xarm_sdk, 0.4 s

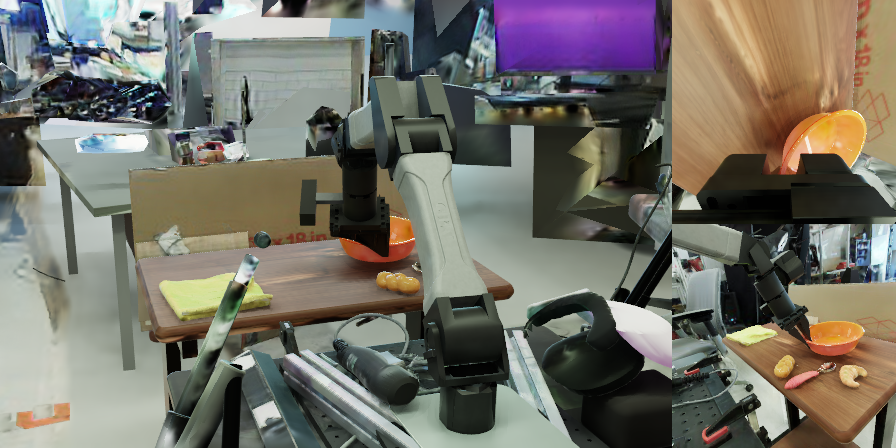R 545 -90 45, 40 -13 -91, 87 -26 42, 7. Camera -768 369 501, 92 -26 -28, -27 -96 0
arm.set_servo_cartesian([545.4, -89.8, 45.3, 155.0, 0.6, 72.8])
arm.set_gripper_position(77)

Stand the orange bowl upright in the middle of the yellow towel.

arm.set_servo_cartesian([553.6, -90.9, 77.1, 151.7, -0.2, 72.7])
arm.set_gripper_position(0)
